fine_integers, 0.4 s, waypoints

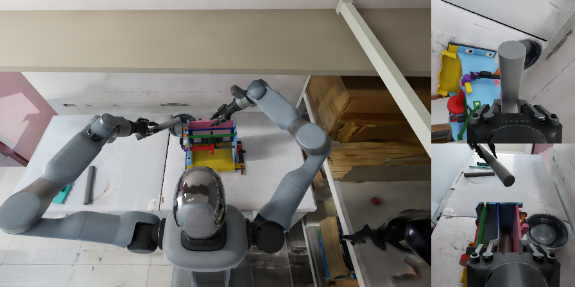R 565 -13 281, -4 71 -71, 100 6 1, 39. L 501 244 320, 54 -50 -67, 83 46 33, 29. Camera -174 -43 1177, 56 1 -83, 1 -100 -1
56514,-1270,28122,-16960,-18072,-7115,3933,50147,24401,31965,13086,19069,-1475,2885

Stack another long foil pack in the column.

54763,-9844,31439,-17477,-17123,-7806,3936,53692,11447,33066,15716,17424,-2770,2217
